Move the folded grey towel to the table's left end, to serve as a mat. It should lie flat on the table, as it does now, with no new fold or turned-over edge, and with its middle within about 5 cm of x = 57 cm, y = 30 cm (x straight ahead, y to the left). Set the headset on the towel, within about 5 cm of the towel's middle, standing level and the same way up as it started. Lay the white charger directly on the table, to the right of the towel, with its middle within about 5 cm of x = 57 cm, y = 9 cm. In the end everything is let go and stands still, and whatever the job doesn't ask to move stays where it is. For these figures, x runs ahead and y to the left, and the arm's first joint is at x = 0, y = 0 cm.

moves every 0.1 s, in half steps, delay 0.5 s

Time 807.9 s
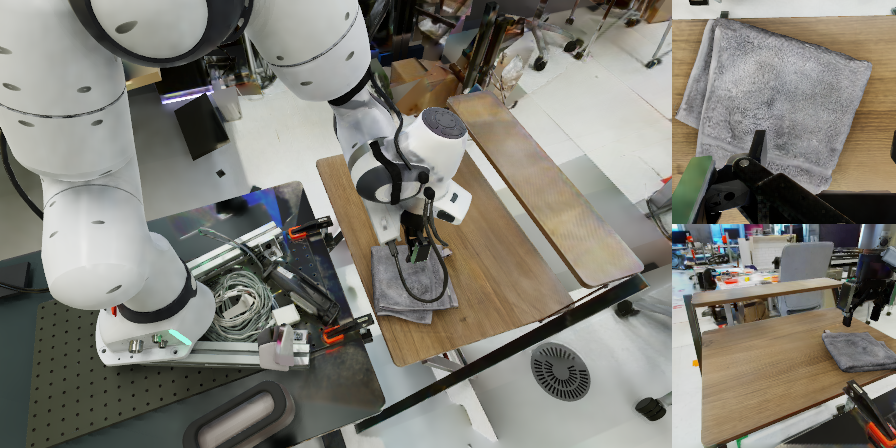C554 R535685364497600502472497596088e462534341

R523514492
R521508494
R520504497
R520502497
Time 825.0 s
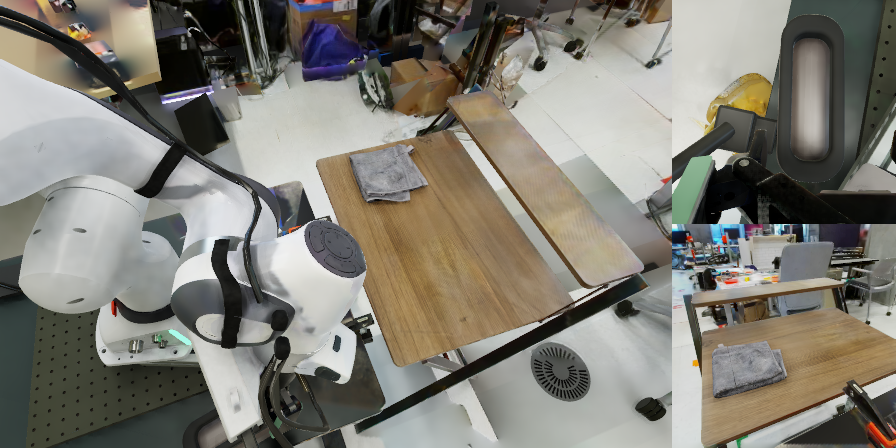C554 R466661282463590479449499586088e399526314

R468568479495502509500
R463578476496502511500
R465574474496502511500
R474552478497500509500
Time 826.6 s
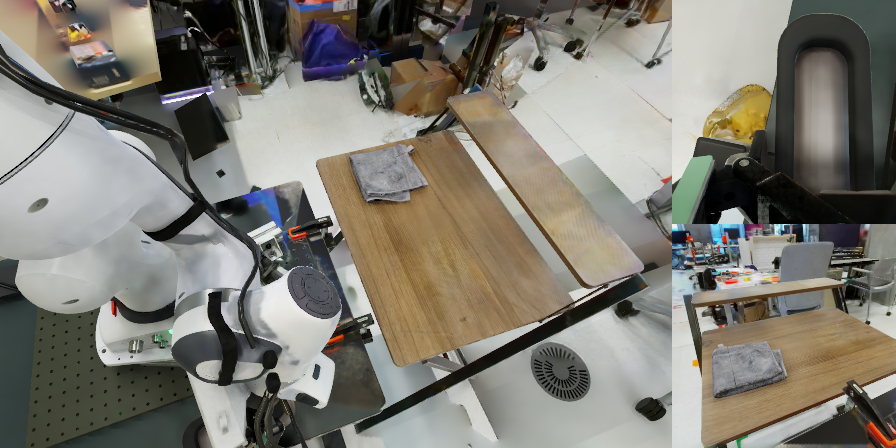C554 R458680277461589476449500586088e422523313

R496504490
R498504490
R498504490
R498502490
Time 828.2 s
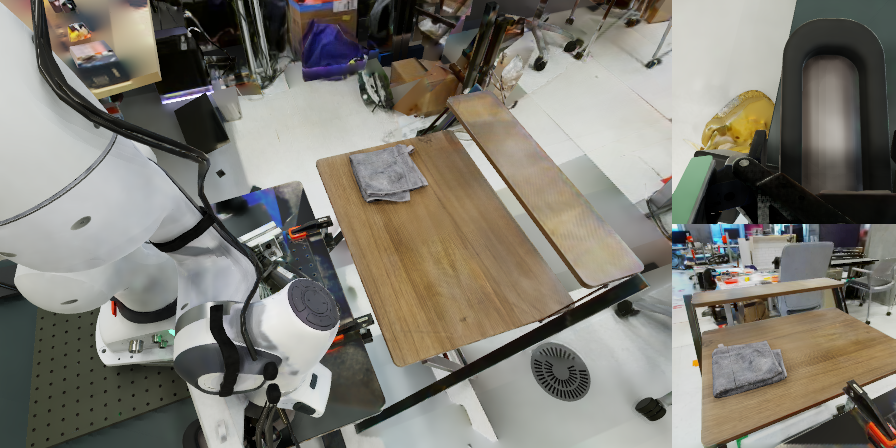C554 R457682275459588476450500586088e428523313

R500498502502500500460
R500498502502500500460
R500498502502500500460
hold
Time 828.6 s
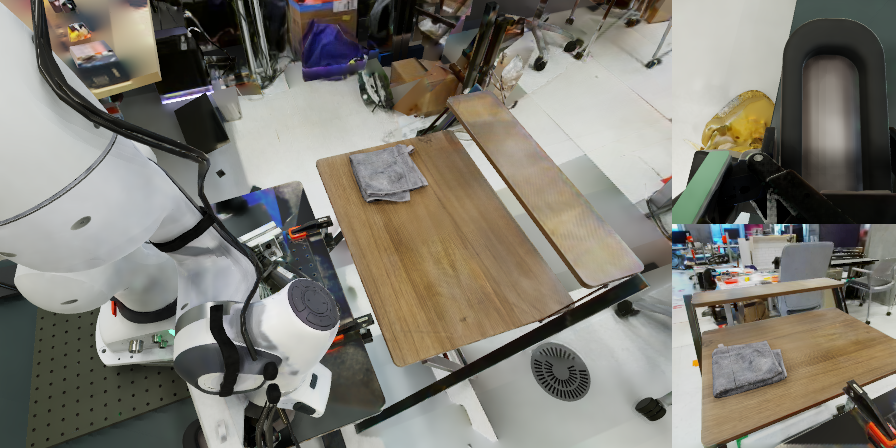C554 R457682275459588476450500586067e428523313

hold
hold
hold
R501478504
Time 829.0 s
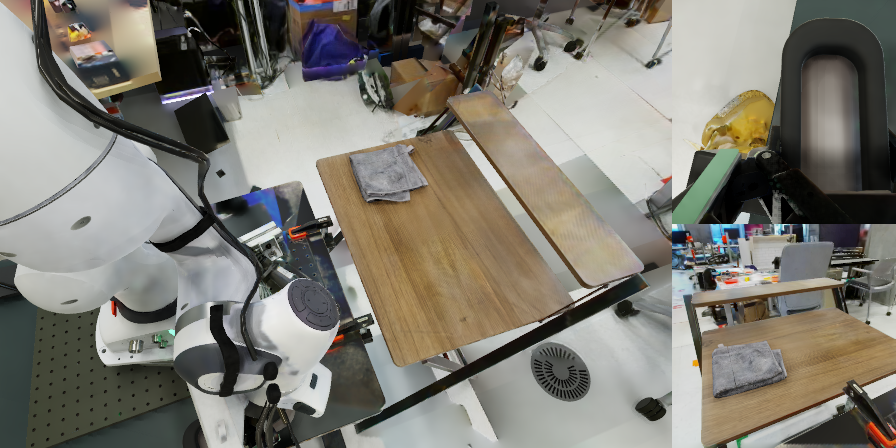C554 R457682275459588476450500586067e428523313

R503456504
R505416507
R508384509
R532362531
R549354550
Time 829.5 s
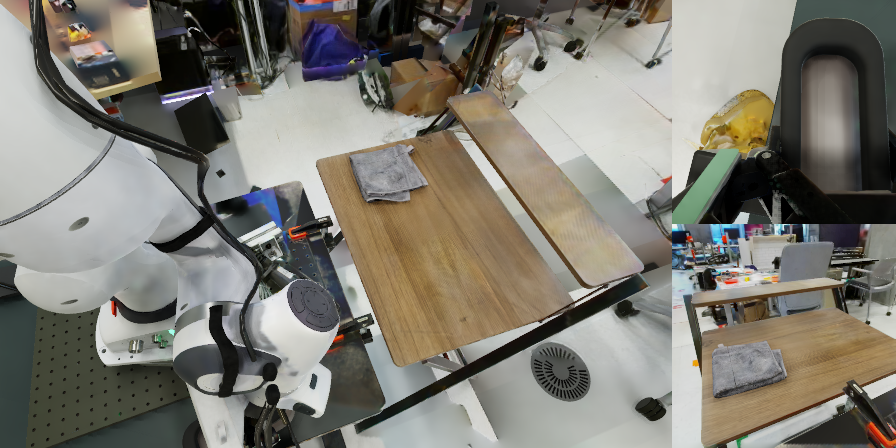C554 R457682275459588477449500586067e426523313

R560376563
R560402567494498499490
R558426565494498501490
R542448545493498505490
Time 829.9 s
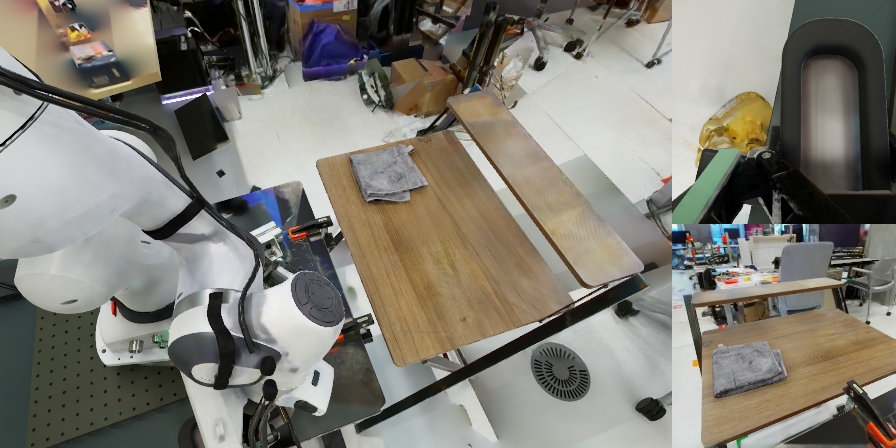C554 R458671277458588478450498587067e412524314

R543456547491500506490
R546460553489502508490
R551460562489504508490
R545466549487504508490
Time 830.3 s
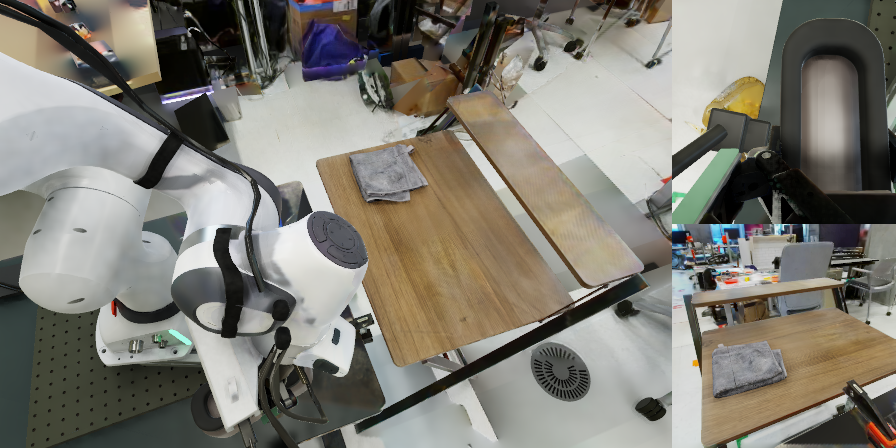C554 R466658286461590480450498586067e397527314

R546472553487502508490
R545476559487502508490
R549478571487504508490
R540480556487504508490
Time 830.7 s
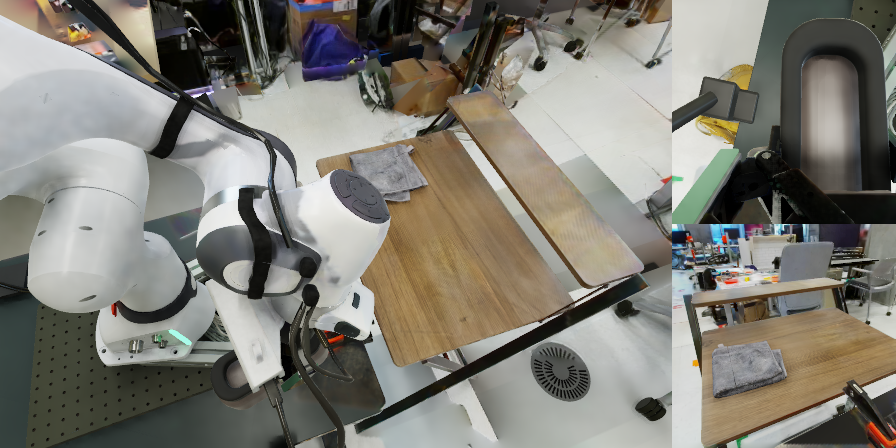C554 R474653296463591481449497586067e398527313

R539484560487504508490
R540488566487504508490
R544490578487502508490
R537490563487502508490
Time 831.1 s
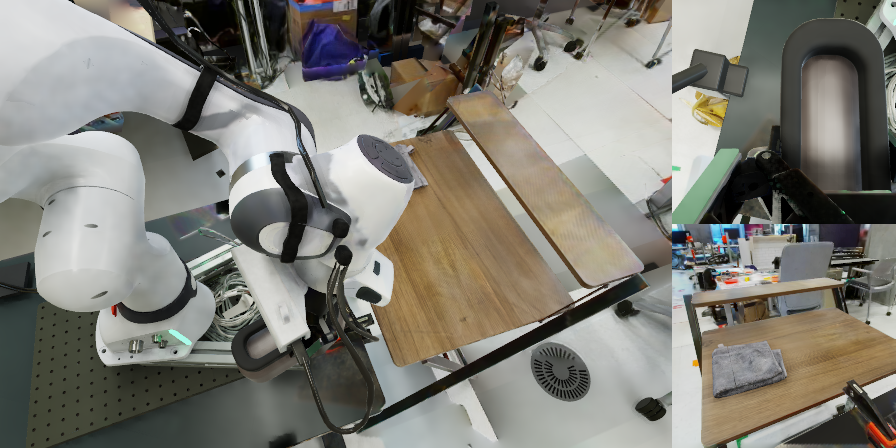C554 R480650306463591481449497586067e404525313

R540492566487502508490
R541494572487504508490
R547496581489504506490
R538496568489502506490
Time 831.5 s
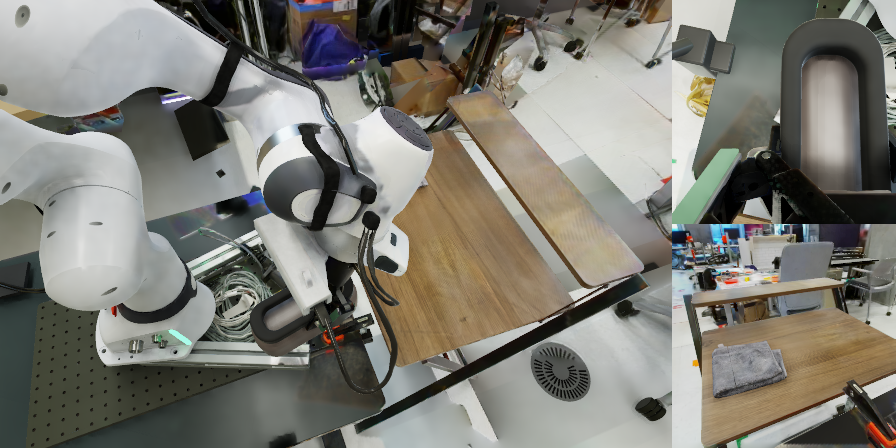C554 R486650315463591481449497586067e411524315

R539498570489502506490
R542500576489502506490
R545500586489504506490
R537500573489504504490
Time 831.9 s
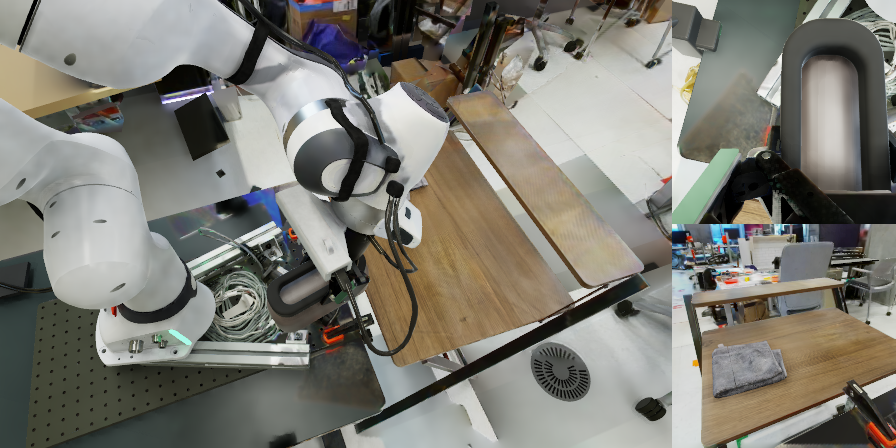C554 R490650324462590481449497586067e418523318

R538504577487502506490
R536506579489502506490
R540506589489502506490
R531504576489504506490
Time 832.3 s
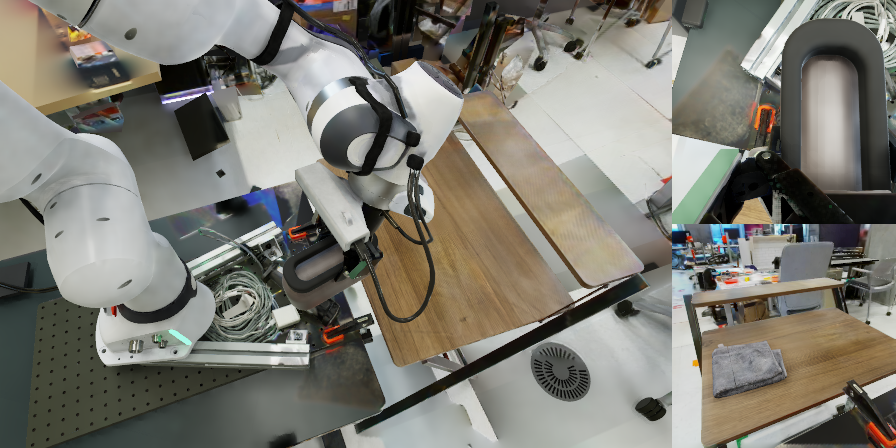C554 R497650336462590481449497586067e427522323

R532508580489504506490
R530508582489504506490
R534510592489504506490
R525508577489502506490
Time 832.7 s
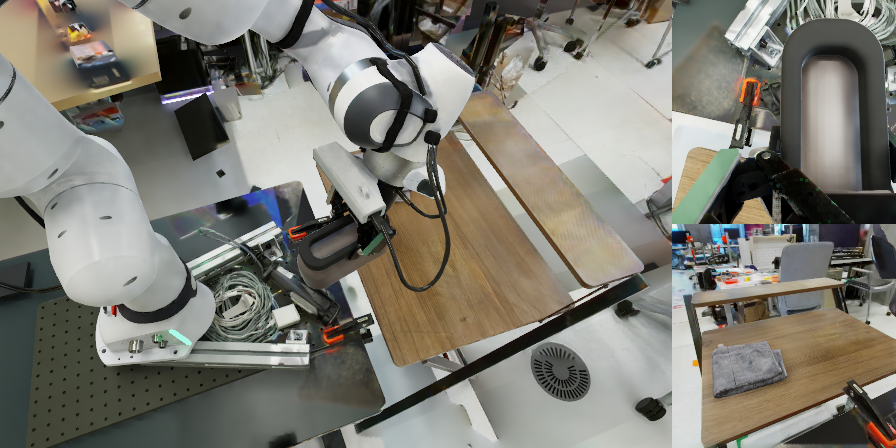C554 R502651345462590480448497586067e433523327

R526510581489506508490
R525512585489508508490
R528514593491510508490
R522512577491508508490
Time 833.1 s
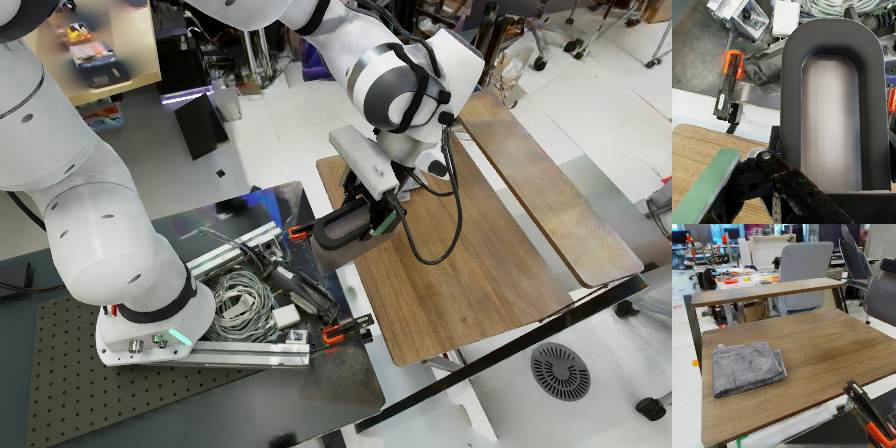C554 R508652356462590480449497586067e440524333

R520516582491510508490
R521518586492510510490
R525520595492512510490
R518518580491510508490
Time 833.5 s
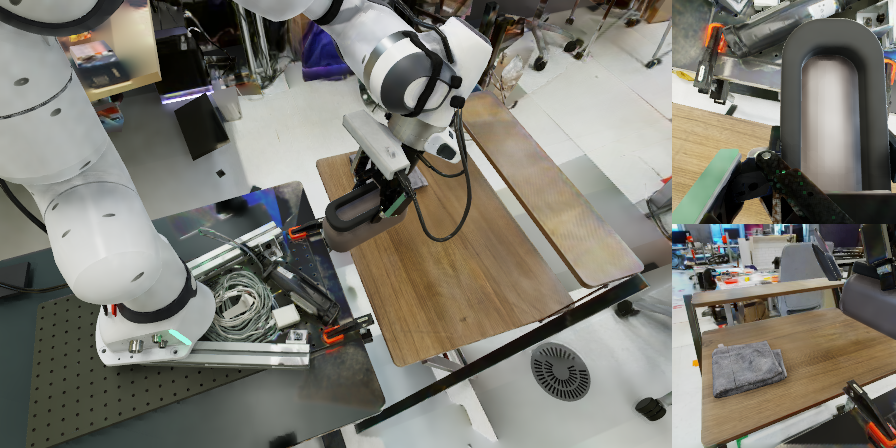C554 R513654366462590481450497586067e447527338

R519520584491510508490
R517524588492510510490
R519524596492512510490
R512522583492510510490
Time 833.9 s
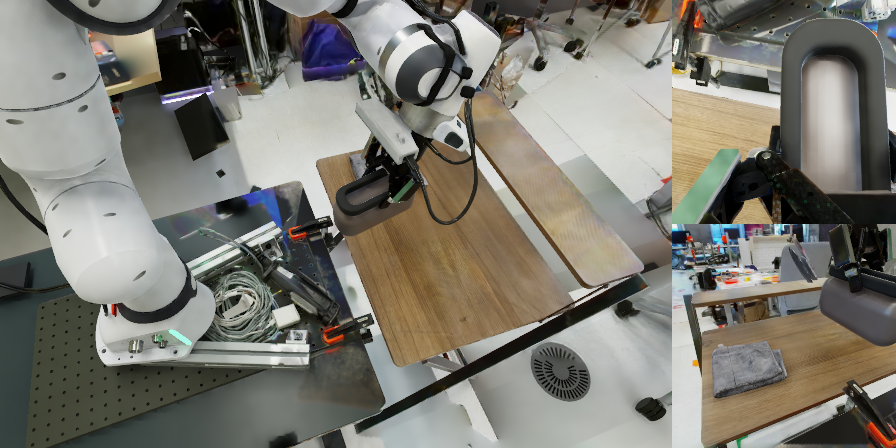C554 R518656377461590483453496588067e454530344

R513526585492510510490
R513528589493510509490
R517530597493510507490
R510524581491510508490
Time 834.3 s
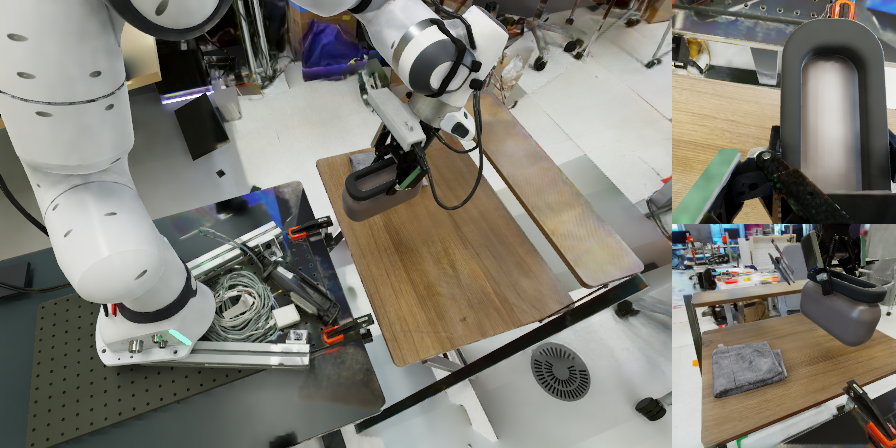C554 R523658388459590486456495590067e460535349

R511526585492510510490
R511528589493510509490
R515530599493512509490
R508528584493510509490
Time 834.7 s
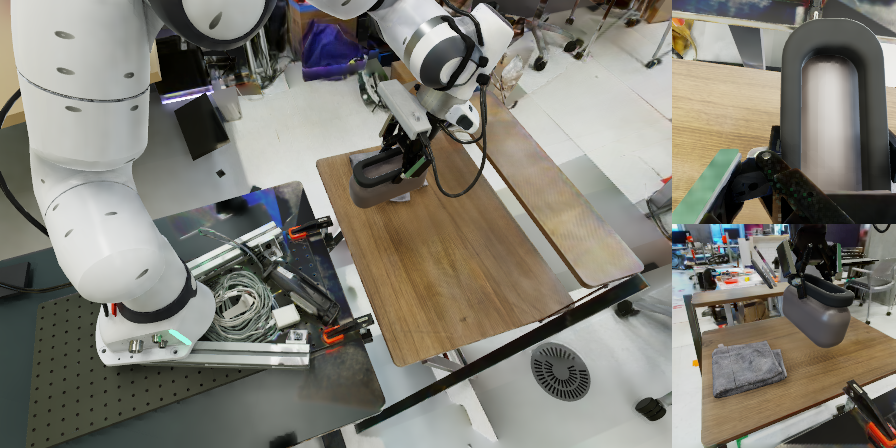C554 R527662399458590488460493591067e466540355

R506536584492510510490
R507544586493510509490
R509550588493512509490
R503544577493510509490
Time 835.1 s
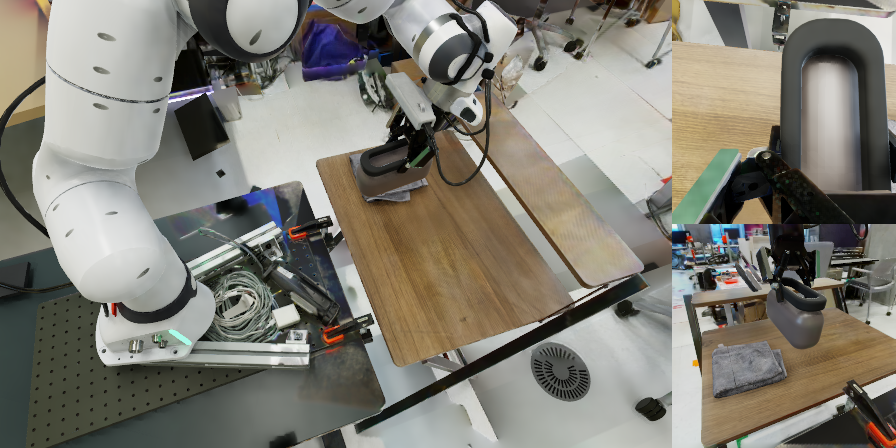C554 R532665411458590491464492593067e471548360

R496550558492508510490
R489552542492506510490
R483552531491504508490
R480548528491504508490
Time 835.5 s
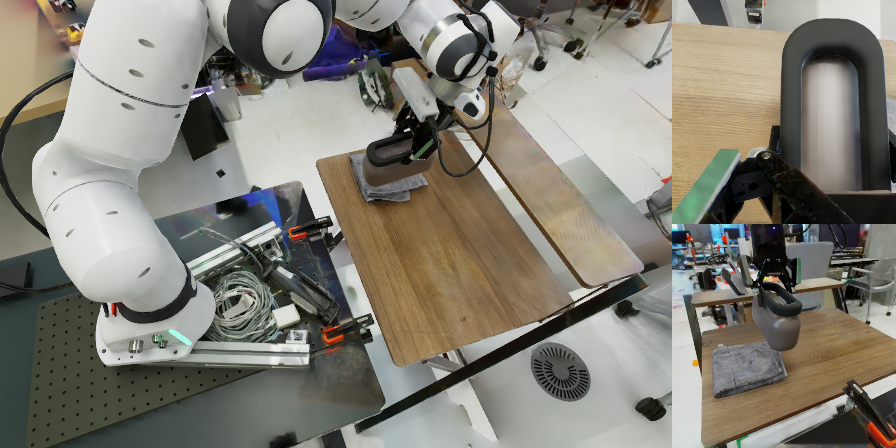C554 R536669420457590493467491594067e476555365

R478540526493504507490
R480534526493504507490
R480530526493506505490
R480528524493506505490
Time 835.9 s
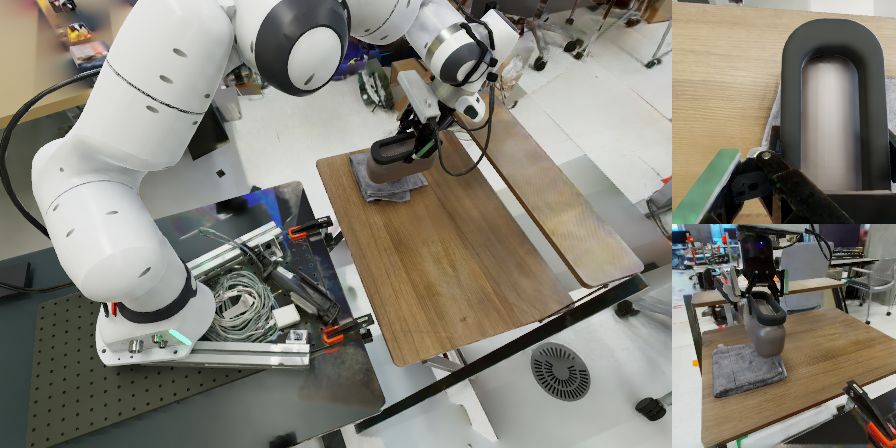C554 R539677426456590494468491594067e480564368

R478528524493506505490
R478530524495504505490
R478526524495504505490
R478520524495504505490
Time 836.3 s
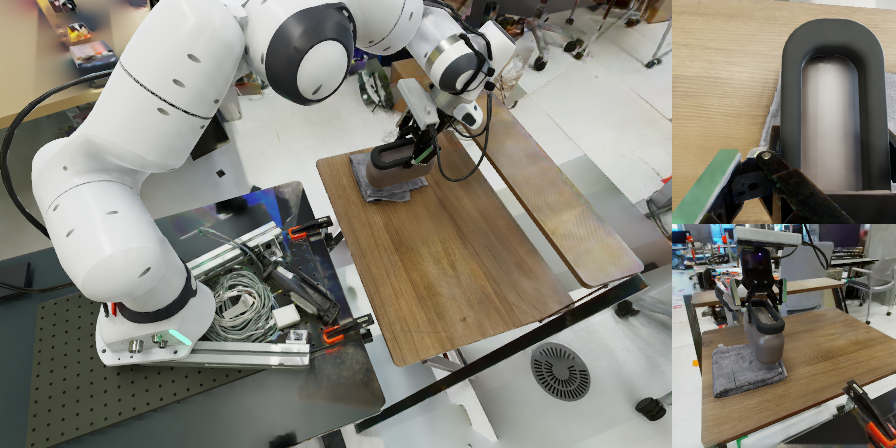C554 R539681427455589493468491594067e481567370

R480516524495504505490
R479514522495504505490
R477512522495504505490
R475512521495504505490
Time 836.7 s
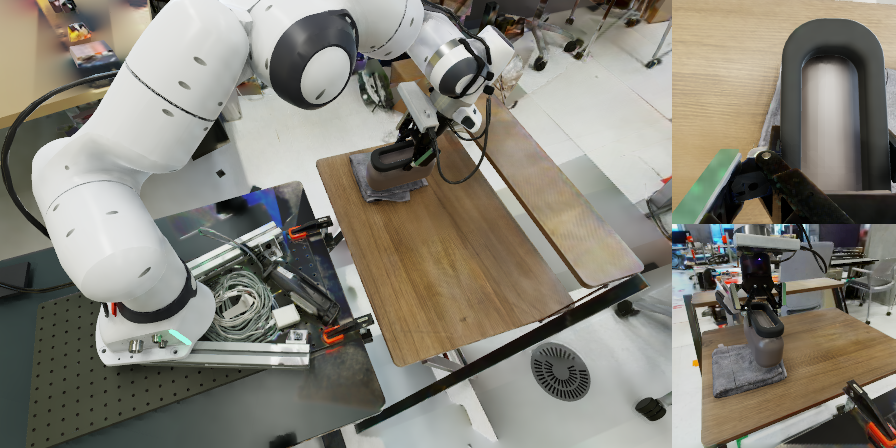C554 R539683427455589493469491595067e482569370

R478510516495504505490
R483506509494502503490
R490502502
R496500499
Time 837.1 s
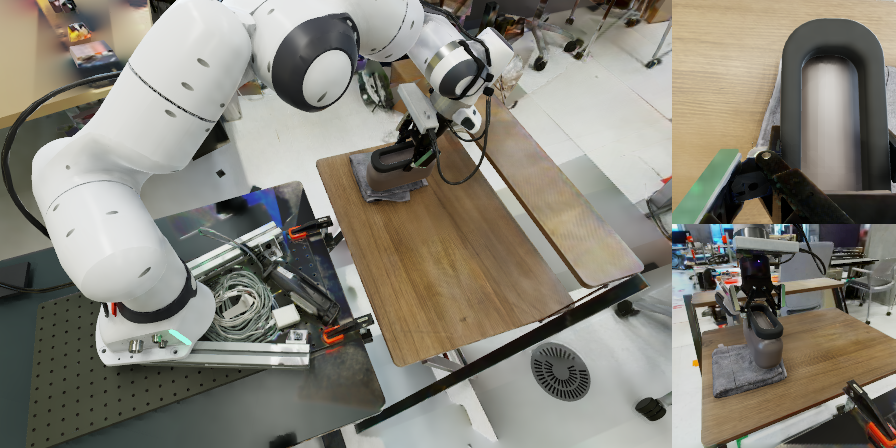C554 R539684428455589493469491595067e483571371

R499498496
R501498494
R501498494
R501498494
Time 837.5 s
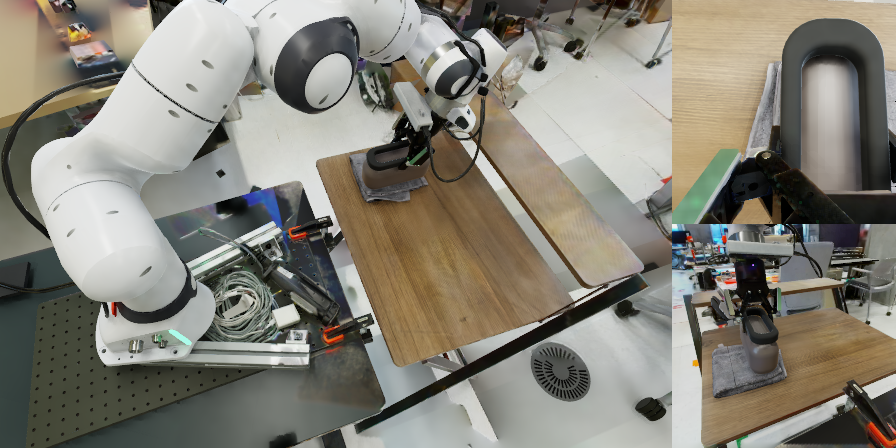C554 R537686431453588492470493595067e483572372

R501498496
R501498496
R501498496
R501498496
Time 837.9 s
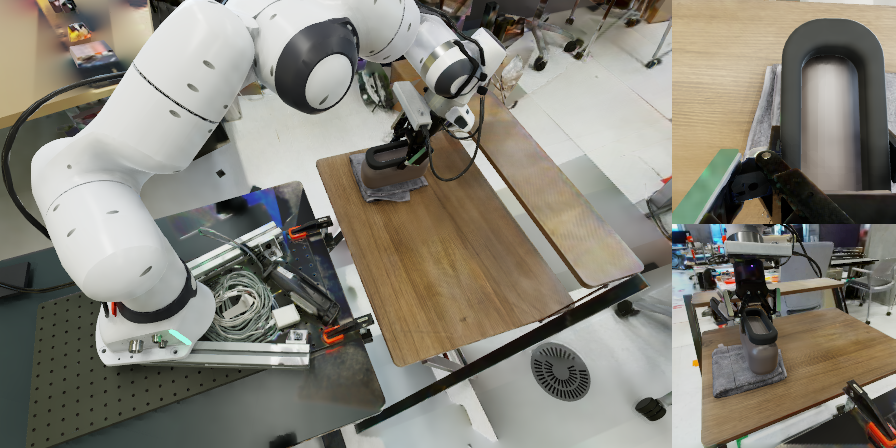C554 R537686430453588492471493595067e483572372

R501498496
R501498496
R501498496
R501498496
R501498496
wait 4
R500506502
R502514502
R505520503
R505522505
R505526505
R507532507
R510536508
R510536508
R510534508
R510534508
R510534508
R510532508
